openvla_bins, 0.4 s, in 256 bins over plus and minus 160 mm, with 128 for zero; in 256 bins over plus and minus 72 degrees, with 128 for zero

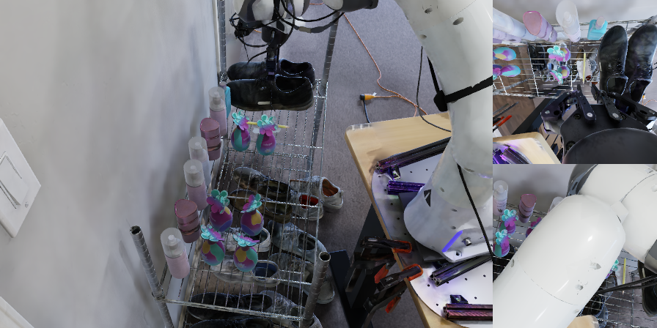R 78 -268 1317, -1 73 69, 16 -68 72, 29. Camera 856, -1 -64 -77

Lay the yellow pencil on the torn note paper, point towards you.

128 128 128 128 128 128 84
